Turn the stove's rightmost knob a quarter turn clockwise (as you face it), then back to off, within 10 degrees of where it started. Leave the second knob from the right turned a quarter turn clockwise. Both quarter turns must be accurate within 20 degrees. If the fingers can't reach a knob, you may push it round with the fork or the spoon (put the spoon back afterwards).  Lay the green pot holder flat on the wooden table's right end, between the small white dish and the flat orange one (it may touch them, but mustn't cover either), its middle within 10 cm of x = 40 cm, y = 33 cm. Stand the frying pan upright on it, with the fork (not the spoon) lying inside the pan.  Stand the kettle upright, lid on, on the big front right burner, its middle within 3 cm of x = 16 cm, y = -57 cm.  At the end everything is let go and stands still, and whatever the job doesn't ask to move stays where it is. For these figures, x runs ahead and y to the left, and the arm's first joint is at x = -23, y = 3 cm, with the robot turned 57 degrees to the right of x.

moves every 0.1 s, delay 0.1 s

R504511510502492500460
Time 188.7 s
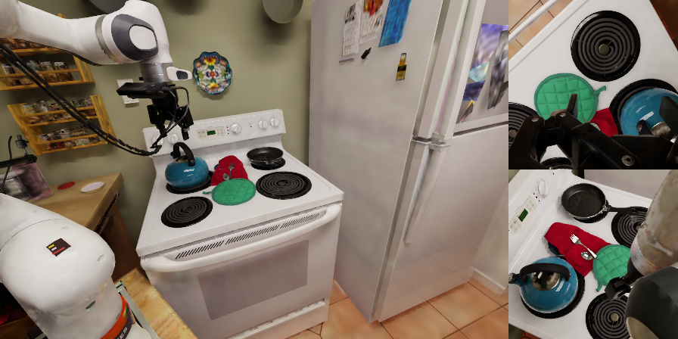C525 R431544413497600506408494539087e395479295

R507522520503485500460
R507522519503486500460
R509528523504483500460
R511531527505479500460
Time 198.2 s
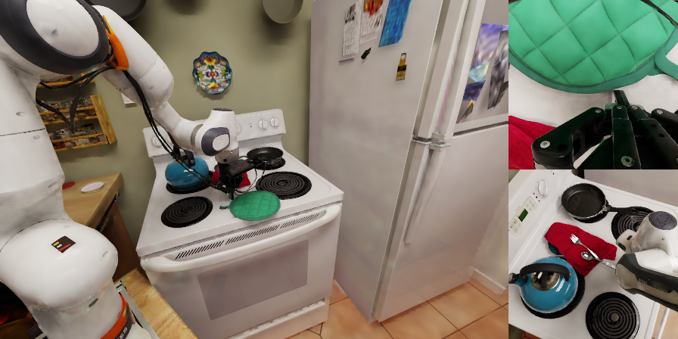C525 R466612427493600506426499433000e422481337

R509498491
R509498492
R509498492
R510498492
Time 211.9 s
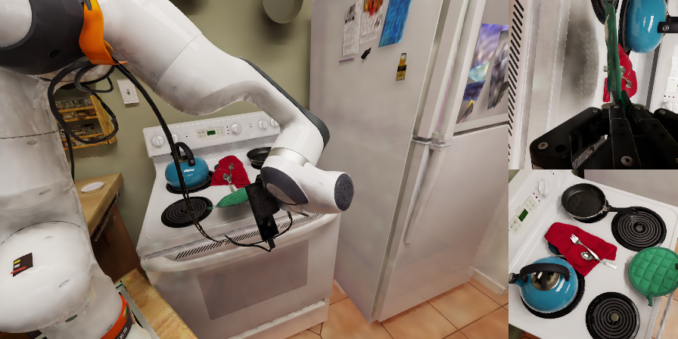C525 R489590397446542573477409536005e437482327

R457467513505489503495
R457468511505490503495
R454466510505489503495
R450464511506488503495
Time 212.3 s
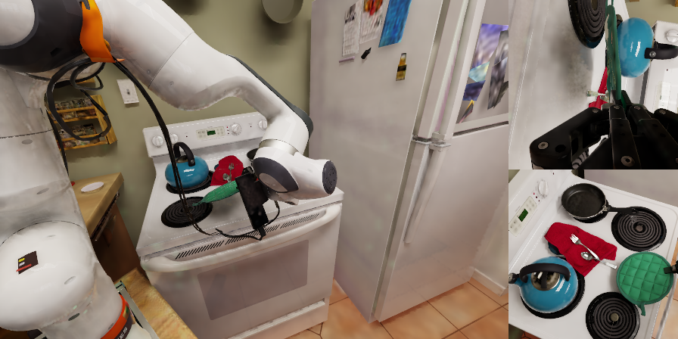C525 R477587403436540566475408531005e434481327

R457466509506490503495
R455466508506490503495
R453467507506489503495
R449467507506487503495
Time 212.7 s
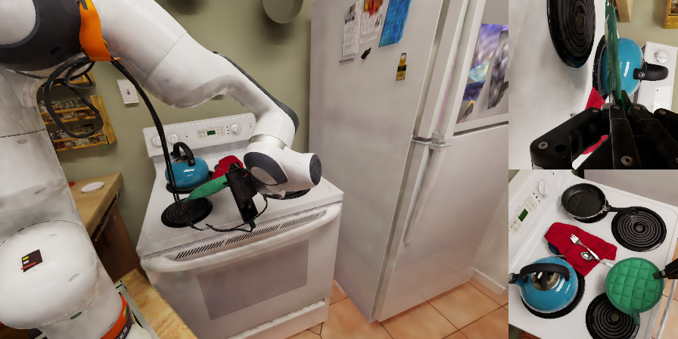C525 R465584407429537560474407526004e432480327

R457469505506489502495
R455470504506489502495
R453470503506489502495
R448470502506488502495
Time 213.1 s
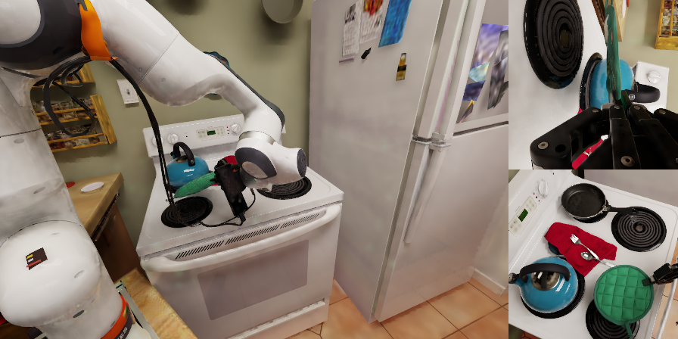C525 R454582410422534552473406522004e429480328

R456471501505490501495
R454472499505490501495
R453473498505490501495
R448473498505489502495
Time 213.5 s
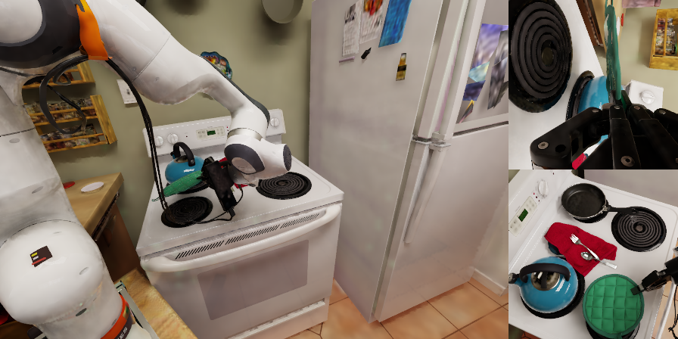C525 R441580413416533544472406518004e426479327

R456474497504491501495
R455475496504491501495
R454476495504491501495
R449477495504490502495
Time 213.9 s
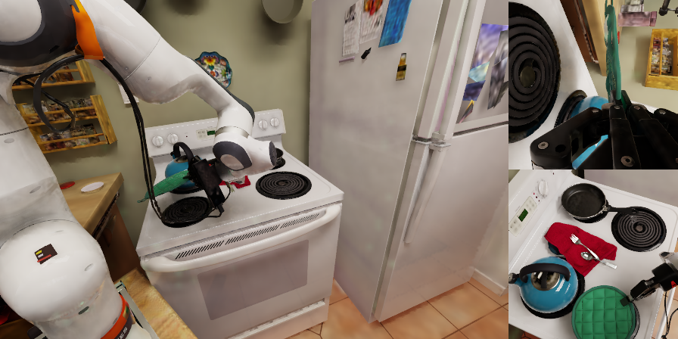C525 R429579414412532535472405515004e423478327

R457478495504492502495
R456478496504492502495
R455478497504492502495
R450478498505491502495
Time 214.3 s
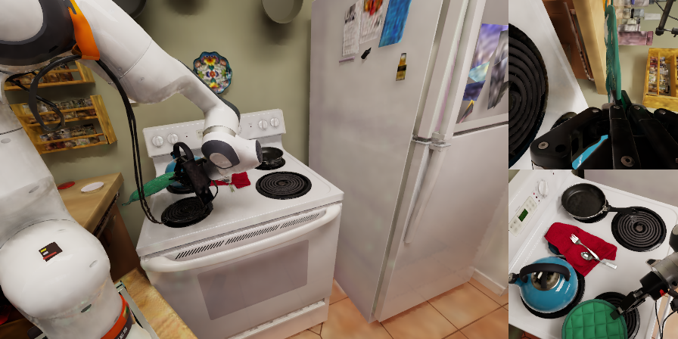C525 R417579413409531526471405513004e421478327

R458477499505493502495
R456478500505493502495
R456479500505493502495
R452480501505493502495
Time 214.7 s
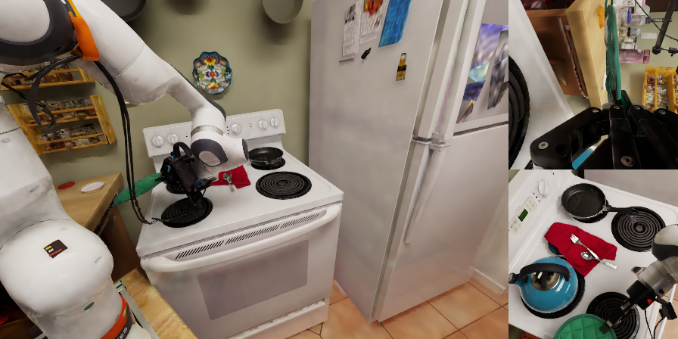C525 R404579413406530516471405509004e419478327

R459481501505495501495
R458482502505494501495
R457484503504494501495
R453484505504493502495
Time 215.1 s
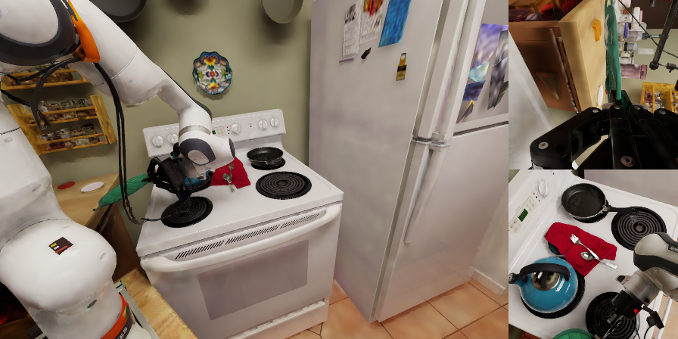C525 R392578413405529508471404506004e417478328

R461485505504494502495
R460488507503498501495
R460490510503502500495
R456491512503505500495
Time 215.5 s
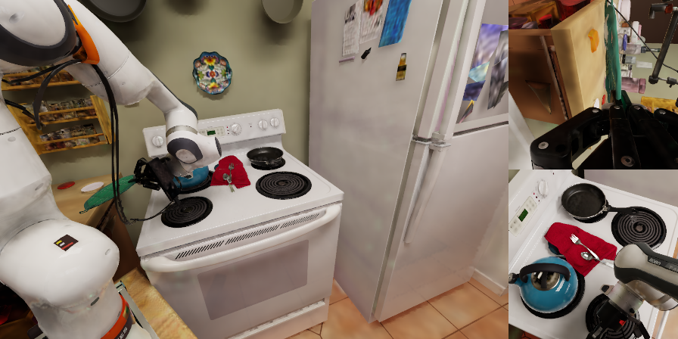C525 R379579414404530501470404503004e415478329

R462490509502504500495
R461490509501506500495
R461490510501508499495
R457491512501509499495
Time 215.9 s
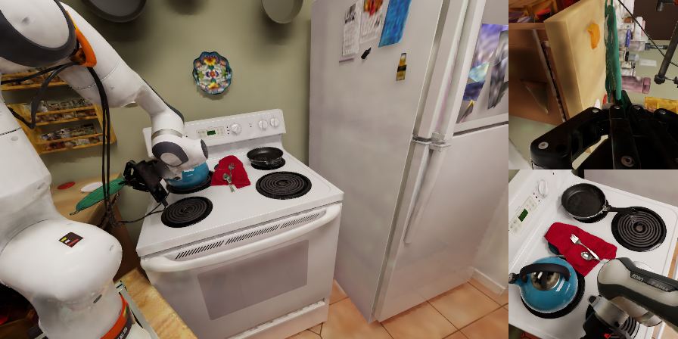C525 R367582417405531503469405503004e412478330

R464489508501508499495
R463489509502508498495
R463490511502509498495
R459491513502509498495
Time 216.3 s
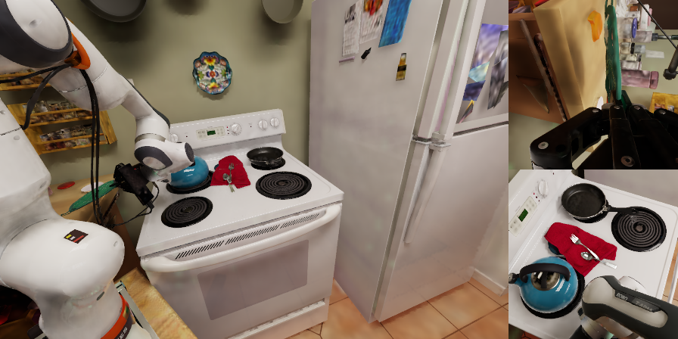C525 R356585421406533509467406506004e409478330

R466489510501508499495
R465490511501508499495
R464492513501508499495
R460494516501509499495
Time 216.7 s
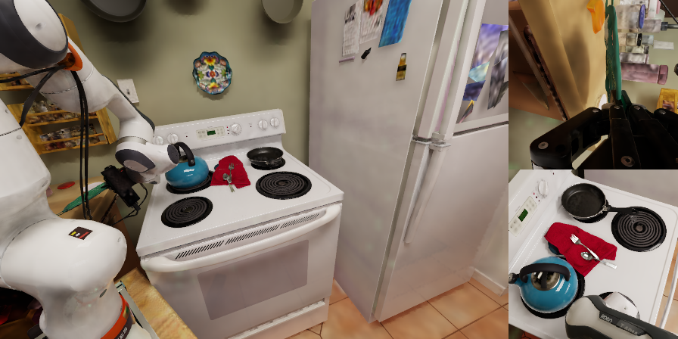C525 R345587424408536515464407507004e407478330

R466493513501507500495
R464494516501507500495
R462494520501508501495
R457495524501509500495
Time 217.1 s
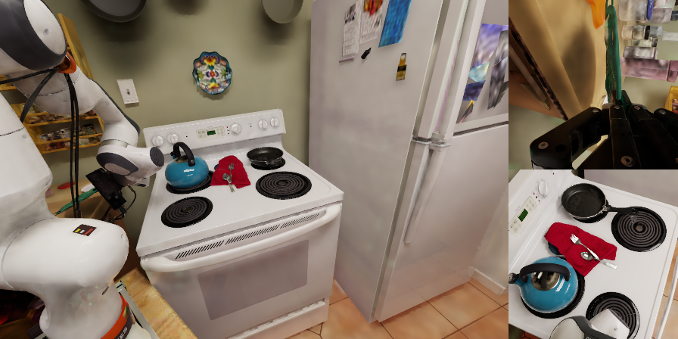C525 R334590425410539520462408511004e404478331

R463494521502507501495
R461495521503506500495
R462495523503507500495
R463495524503507500495
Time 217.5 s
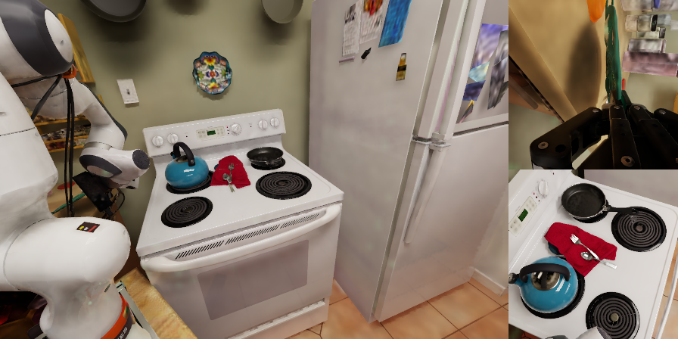C525 R324592428412542524461409514004e402479335

R468493521503506501495
R471492520503505501495
R476492519503505501495
R479490518503505501495
